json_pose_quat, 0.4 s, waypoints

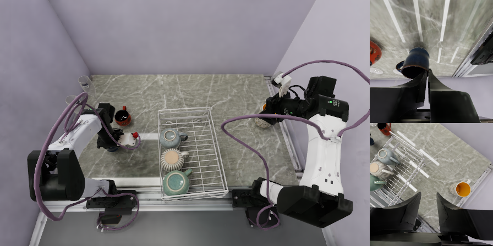R 268 -300 292, 61 52 -60, 64 -77 -1, 42. L 214 341 91, -4 0 -100, -100 1 4, 7. Camera -119 10 854, 51 -2 -86, -1 -100 1
{"right": {"position": [0.268, -0.300, 0.292], "rotation": [0.158, -0.842, -0.302, -0.418], "gripper": 0.042}, "left": {"position": [0.214, 0.341, 0.091], "rotation": [0.014, 0.702, -0.712, -0.014], "gripper": 0.007}}

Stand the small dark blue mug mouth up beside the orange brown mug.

{"right": {"rotation": [0.161, -0.841, -0.301, -0.420]}, "left": {"position": [0.220, 0.345, 0.075], "rotation": [0.027, 0.676, -0.736, -0.010], "gripper": 0.000}}
